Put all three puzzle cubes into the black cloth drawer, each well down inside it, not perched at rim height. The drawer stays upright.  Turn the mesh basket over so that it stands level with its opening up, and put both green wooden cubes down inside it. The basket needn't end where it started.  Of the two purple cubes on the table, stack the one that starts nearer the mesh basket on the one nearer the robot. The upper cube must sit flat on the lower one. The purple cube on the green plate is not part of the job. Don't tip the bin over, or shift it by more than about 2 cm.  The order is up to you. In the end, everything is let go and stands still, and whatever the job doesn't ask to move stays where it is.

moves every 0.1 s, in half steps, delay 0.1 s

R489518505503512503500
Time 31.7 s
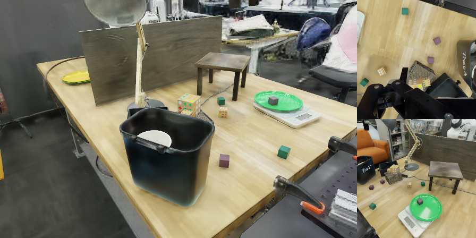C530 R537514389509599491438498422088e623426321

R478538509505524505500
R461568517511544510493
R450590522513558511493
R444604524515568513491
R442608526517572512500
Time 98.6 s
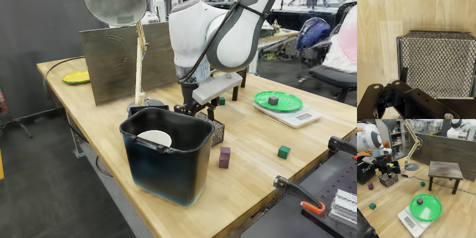C530 R517597404515598510420518443088e579445369

R507502503492500508500
R506500499490500511500
R507500496489500513500
R509498496487500515500
R509498496487500515500
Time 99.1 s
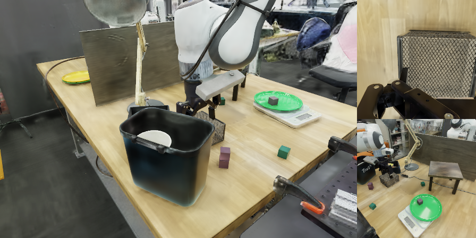C530 R517597406511599507419513442088e582445371

R512498497488500517500
R512498497488500517500
R514496497486502518500
R516496496486502518500
R516496498484502518500
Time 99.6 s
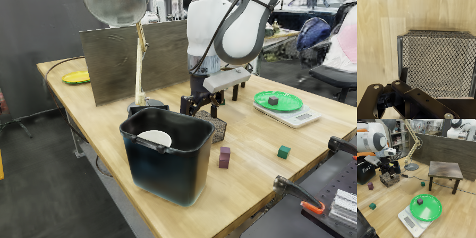C530 R518596407502600500419501442088e587444374

R518496498484500520500
R518496498484500520500
R518496498484502520500
R516496498485502522500
R516496498483502523500
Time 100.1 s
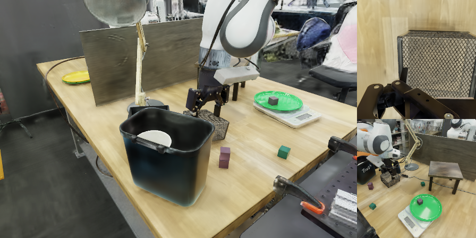C530 R521594409490599492420487442088e596444378

R516496498481502525500
R516496500481500525500
R515496501480500527500
R515496501480502527500
R512496499476502530500
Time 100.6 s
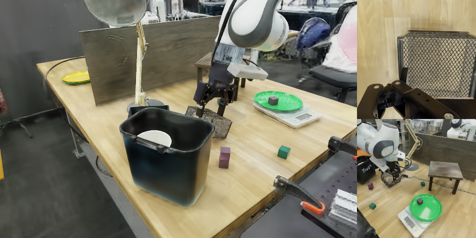C530 R524592411476595482423469444088e609447385

R512496497475502533500
R509498496473500535500
R506498492471500536500
R504500491471498536500
R502502491469498534500
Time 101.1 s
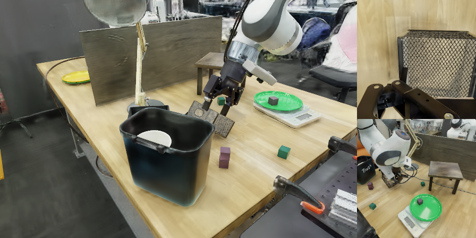C530 R527591413457586471430448450088e628456393

R504502493475498526500
R505500497483496516500
R513500501490496509500e521518503
R520500508492496502500
R530498515496496499500
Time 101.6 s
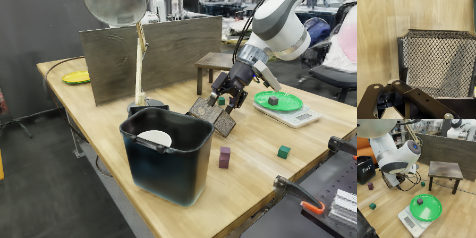C530 R529590415445575464439434456088e643466396

R540496523497496497500
R550492527503498487500
R554490530510498475500
R558486529520496462500
R560480527526494453500
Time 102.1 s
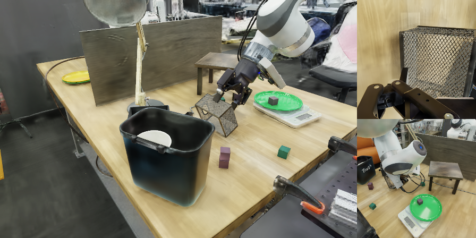C530 R535589420445576465438435455088e644464394

R550462513530496444500
R539446501533498439500
R522436487534500436489
R507428476538500435489
R492436465540502435482
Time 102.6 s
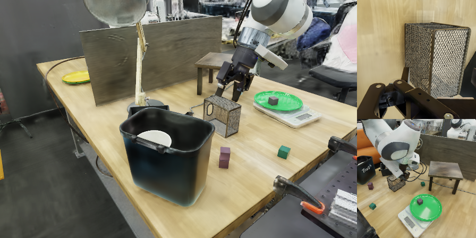C530 R537583424465591477427458446080e630448384

R484446461541502437490
R497462472532504451492
R497470478529504458490
R501480485526506463490
R497486486523506468493
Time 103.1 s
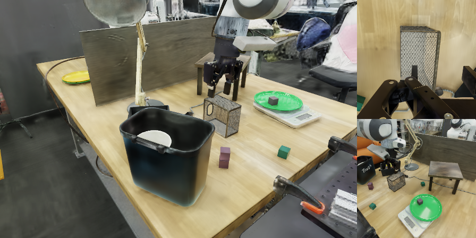C530 R531576416491599493421489440060e609435370

R491486488520506473500
R488484493519506475490
R489482498517506477490
R489482498518506479492
R487482499516506482500
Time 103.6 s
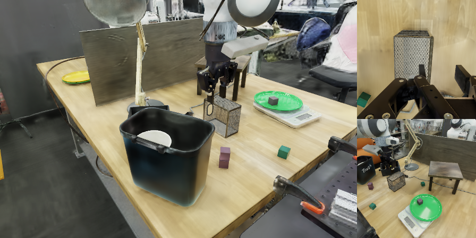C530 R528577413505600503420506440046e603435367

R487484497516504482500
R485486497516504482500
R487486499513504485500
R490488500510504489500
R493488504506506492500
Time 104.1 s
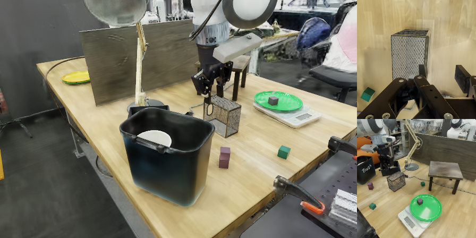C530 R527576411512599508421515440046e600435366

R497490507507506494500
R497490507505504495500
R495492503505504495500
R494492501503504497500
R496492499
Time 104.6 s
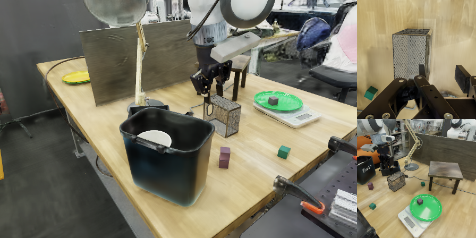C530 R526575412515598510420518442046e599435365

R498496500
R502496501
R504498501
R504498501
hold
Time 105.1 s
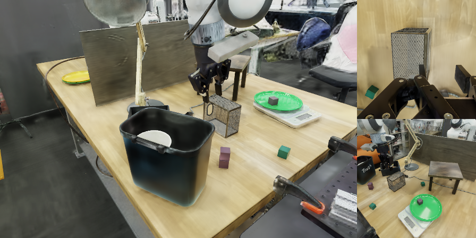C530 R526575412515598510420518443046e598435365

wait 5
R502500501508498490500
R503502503516498480500
R499504506522500470500
R491506506527502465500
R486512510526502463500
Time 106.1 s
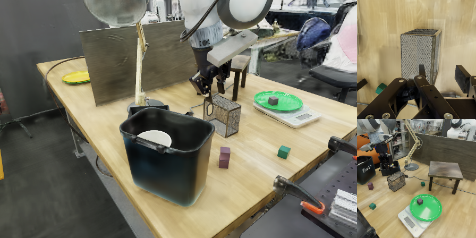C530 R528574413528594520424534445046e594436365

R482520512526502463500
R485528514524502463500
R485534516524502463500
R492546518522502464500
R499554521520502464500
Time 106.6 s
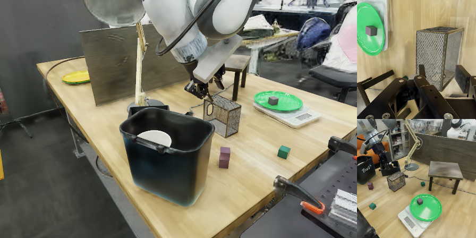C530 R529573414547580536435559453046e586441367

R507560523513504476500
R512560524505504486500
R519556526501502494500
R523548529
R524536525498500499493
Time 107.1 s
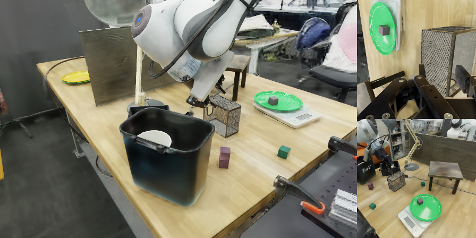C530 R532579418558570542442571460046e578448372

R524530521496500501493e501508512
R530526522497500503495e508500508
R532522521
R531518517495496503500
R530516513495496503493
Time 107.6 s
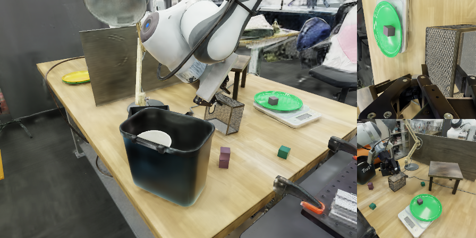C530 R537581424560569541443573462039e579449374

R527514510495494503493
R525514509493494504494
R520516506493494504500
R517516504493494504493
R517518504493492504494
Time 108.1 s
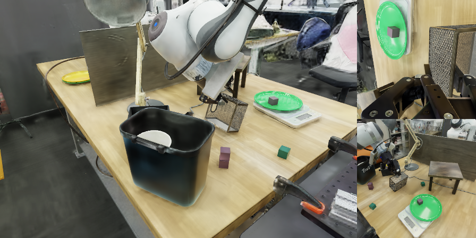C530 R541581427560569541442573463031e581448374

R515518503492492502495
R513520501492492502494
R510520500492494502493
R507520496493494504476
R505520497493494504481
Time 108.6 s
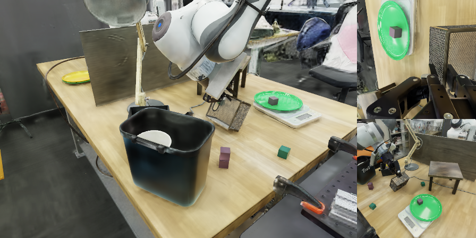C530 R543581428560568542442573463017e581447374

R503520495493494504484
R500526492491492504494
R500528490491494504500
R500526492490494502500
R502526491491496504500
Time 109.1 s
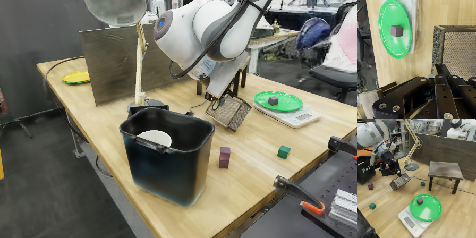C530 R544580429559568542443573462002e582447374

R504524489493498504498
R503524487495498503498
R501524487
R501522487
R501522487
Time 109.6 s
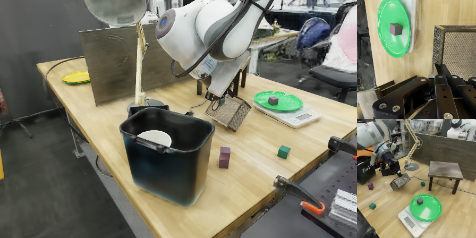C530 R544580429558569543443572461002e583446374

R501522487
R501522487
R501522487
R501522487
R501522487
R501522487
R501522487
R501522487
R501522487
R501522485
R501522485
R501522487
R503516487493500504498
R504510489493500504498
R511510493485500514498
R518508498478502522498
R526514504473502533498
R530518505468502538498
